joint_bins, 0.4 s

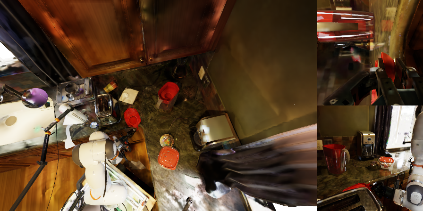R joints 36 29 9 -153 -126 87 88, 461 175 14, 98 -16 -6, -6 1 -100, 21. Camera 291 -193 1324, 34 23 -91, 57 -82 0

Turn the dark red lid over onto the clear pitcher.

121 65 128 108 128 180 106 0
